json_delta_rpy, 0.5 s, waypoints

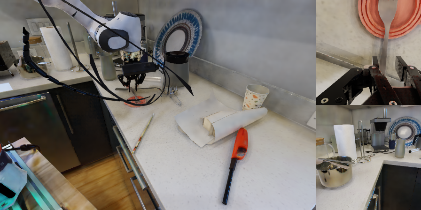R 575 -79 37, 9 16 -98, -84 54 1, 32. Camera 67 -597 405, 68 48 -55, 57 -82 0

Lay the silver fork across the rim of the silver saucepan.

{"arm": {"position": {"x": 5.1, "y": 2.1, "z": -16.1}, "rotation": {"roll": -0.5, "pitch": -0.4, "yaw": -0.5}}}
